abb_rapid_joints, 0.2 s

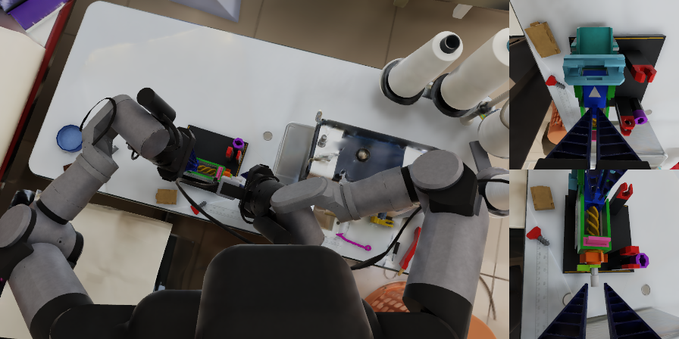R joints -73 -39 99 -117 -19 54 -43, 314 31 93, 38 46 -81, 92 -29 27, 23. L joints -41 45 -35 -94 68 88 -24, 351 148 113, -6 -21 -98, 95 -31 1, 7. Camera 145 -1 1159, 18 0 -98, 0 -100 0
T_ROB_R: MoveAbsJ [-73.3,-38.7,99.2,-116.7,-18.6,53.6,-43.4], vmax, fine, tool0;
T_ROB_R: g_MoveTo 23.1;
T_ROB_L: MoveAbsJ [-41.3,44.8,-35.3,-94.5,67.5,87.6,-23.7], vmax, fine, tool0;
T_ROB_L: g_MoveTo 7.5;

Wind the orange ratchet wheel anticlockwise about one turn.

T_ROB_R: MoveAbsJ [-72.0,-38.4,98.3,-115.8,-18.6,53.3,-44.9], vmax, fine, tool0;
T_ROB_R: g_MoveTo 22.9;
T_ROB_L: g_MoveTo 0.0;
